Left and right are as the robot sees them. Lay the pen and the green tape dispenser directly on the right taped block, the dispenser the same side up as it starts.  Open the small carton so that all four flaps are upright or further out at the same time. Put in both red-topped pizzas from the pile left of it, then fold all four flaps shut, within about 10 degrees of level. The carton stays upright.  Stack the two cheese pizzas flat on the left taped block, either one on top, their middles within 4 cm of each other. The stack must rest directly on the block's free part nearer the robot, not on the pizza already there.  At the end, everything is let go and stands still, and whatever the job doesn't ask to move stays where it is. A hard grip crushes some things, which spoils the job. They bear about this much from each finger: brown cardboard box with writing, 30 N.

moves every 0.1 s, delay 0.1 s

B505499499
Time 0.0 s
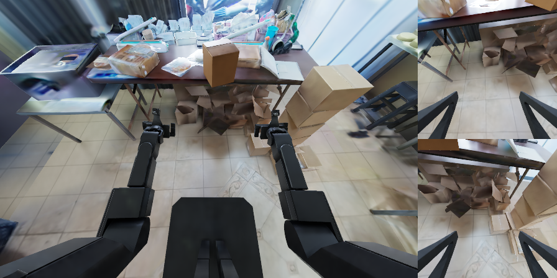C560 R580634344511555583599486496099e583609227 L443634346492556583599513501099e437609229

B510499500
B515498500
B519498500
B520497500
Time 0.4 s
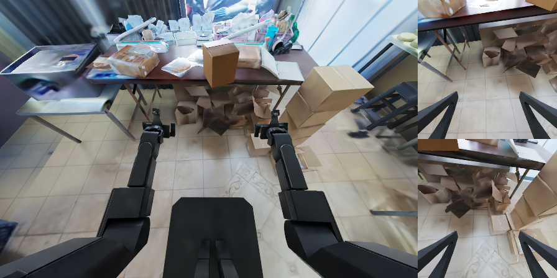C560 R580634345511555583599486496099e583609227 L443634346492556583599513501099e437609229

B521497499
B520497500
B520497500
B520497500
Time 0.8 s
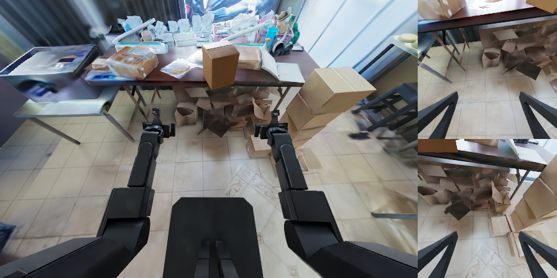C560 R574633351512555583599486495099e577608234 L438633354493556583599513500099e431608237

B521497500
B521497500
B521497500
B521498500
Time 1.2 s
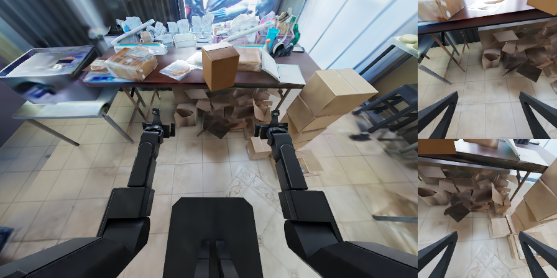C560 R577634349511555583599486496099e580608232 L440634351492556583599513500099e434608234

B521498500
B520498500
B520497500
B520497500
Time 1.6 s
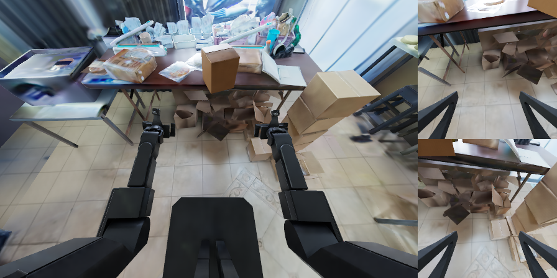C560 R574636346512555583599486495099e576610229 L437636349493556583599513500099e430610232

B520497499
B521497500
B521497500
B521497500
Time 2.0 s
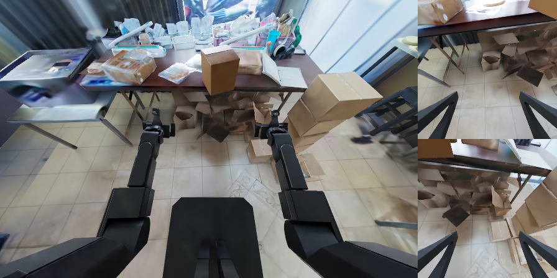C560 R576631348511555583599486497099e580606230 L439631349491556583599513501099e434606231

B521497500
B520497500
B520497500
B520497500
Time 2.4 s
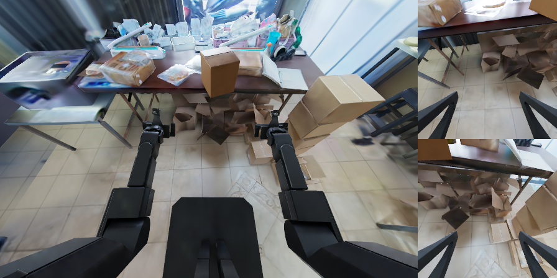C560 R575632348511555583599486496099e579606231 L438632350492556583599513501099e433606232

B520497500
B521497500
B521497500
B521497500
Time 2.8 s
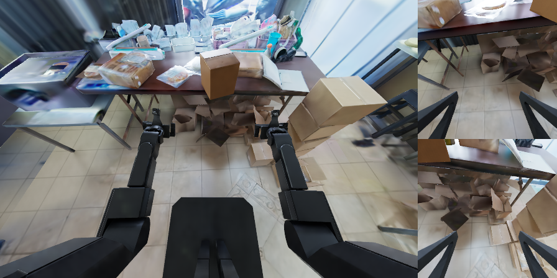C559 R575632351512555583599486496099e578607234 L439632353493556583599513500099e432607236

B521497500
B521497500
B520497500
B520497500
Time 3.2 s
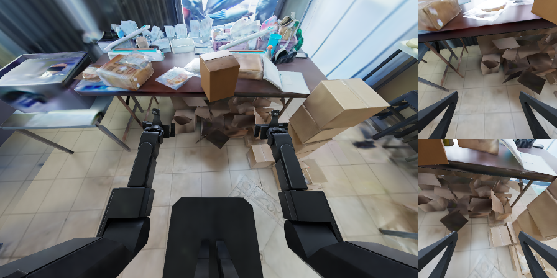C560 R575634348510555583599486497099e580608230 L439634348491556583599513502099e434608230

B520497500
B520498500
B521498500
B521498500
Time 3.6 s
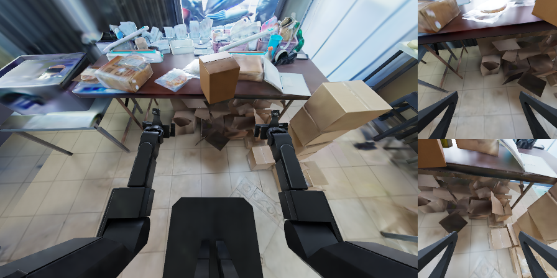C560 R575633348511555583599486496099e578608231 L438633350492556583599513501099e432608233

B521497500
B521497500
B520497500
B520497500
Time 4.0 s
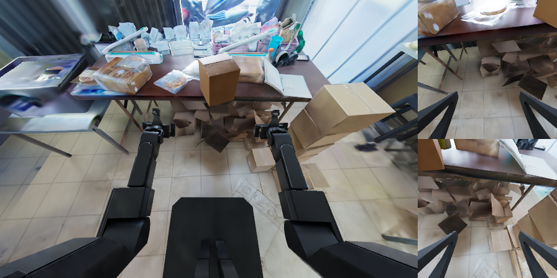C560 R572631350511555583599486496099e576606233 L436631351492556583599513501099e430606234

B520497500
B520497500
B521497500
B521497500
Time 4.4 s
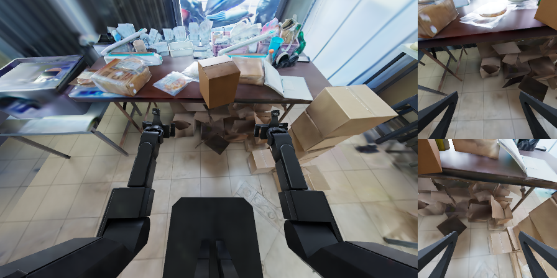C560 R577638349512555583599486495099e579613231 L440638352493556583599513500099e433613235

B521497500
B521497500
B521497500
B520497500
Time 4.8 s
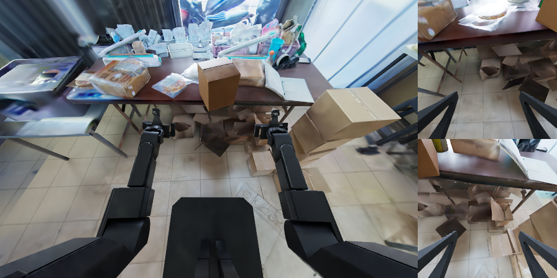C560 R576632351511555583599486496099e579606234 L439632352492556583599513501099e433606235

B520497500
B520497500
B520497500
B521497500
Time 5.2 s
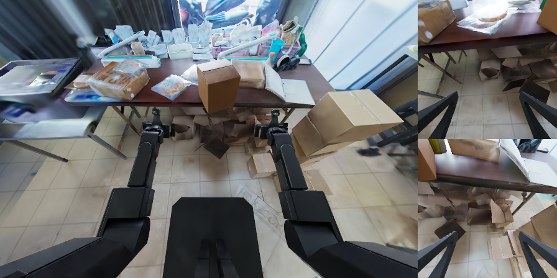C560 R575631349512555583599486495099e578606232 L438631352493556583599513500099e432606235

B521497500
B521497499
B521497500
B521498500
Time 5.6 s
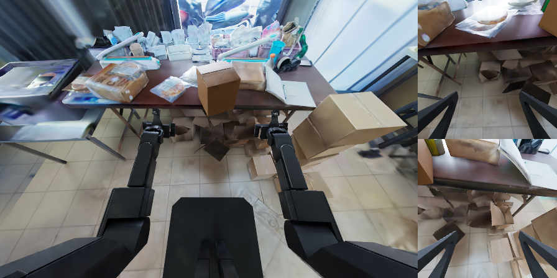C560 R576631347511555583599486496099e579606230 L439631349492556583599513500099e433606232

B520498500
B520498500
B520497500
B520497500
